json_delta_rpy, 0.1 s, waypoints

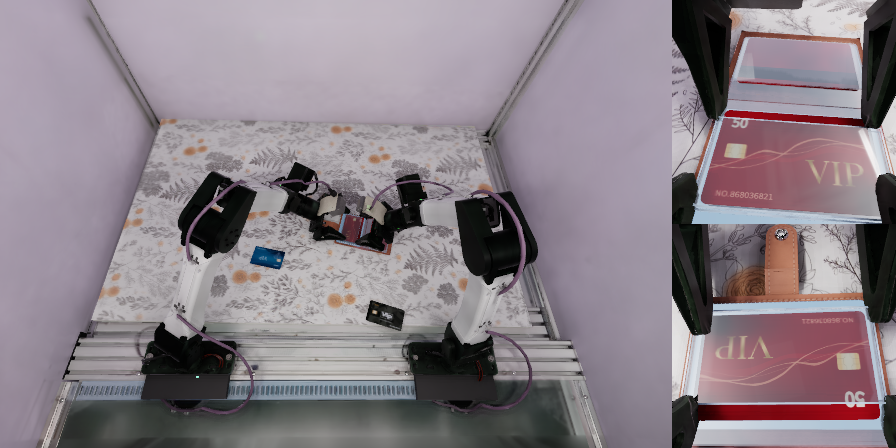R 347 -108 19, 15 69 -71, 97 -23 -2, 88. L 361 -53 20, -15 -87 -47, -99 16 1, 87. Camera -110 4 850, 49 -4 -87, 0 -100 4

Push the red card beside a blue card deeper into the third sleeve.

{"right": {"position": {"x": -1.9, "y": 1.0, "z": -0.8}, "grip": 1.00}, "left": {"position": {"x": 0.2, "y": 2.5, "z": -2.8}, "rotation": {"roll": 1.0, "pitch": 0.1, "yaw": 0.2}}}
